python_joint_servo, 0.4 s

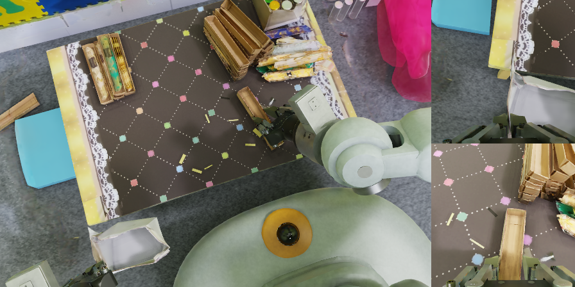R joints -26 50 -55 110 88 -20 59, 425 -39 37, 54 19 -82, 32 -95 -1, 26. L joints -14 11 95 -134 -106 20 -38, 255 332 96, 33 -5 -94, 9 -99 8, 5. Camera 208 136 844, 23 -8 -97, -35 -94 0
right.servo_j([-0.461, 0.881, -0.963, 1.928, 1.537, -0.351, 1.034])
right.gripper.move(0.026)
left.servo_j([-0.252, 0.187, 1.653, -2.339, -1.845, 0.343, -0.660])
left.gripper.move(0.005)

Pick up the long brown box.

right.servo_j([-0.466, 0.805, -0.965, 1.946, 1.517, -0.341, 0.974])
right.gripper.move(0.023)
left.gripper.move(0.002)
